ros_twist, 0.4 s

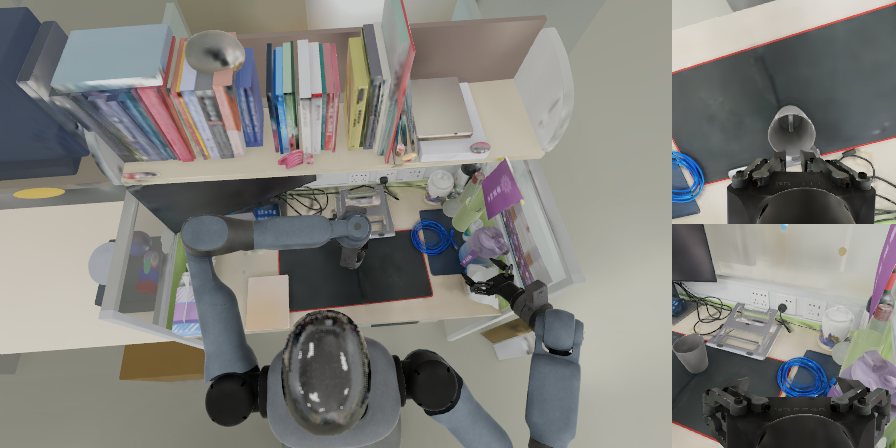R 304 -459 276, 76 30 -58, 37 -93 0, 103. L 417 -96 207, 21 -6 -98, 26 97 0, 18. Camera -8 -22 1305, 43 -2 -90, -7 -100 -2

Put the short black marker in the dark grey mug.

finished: true
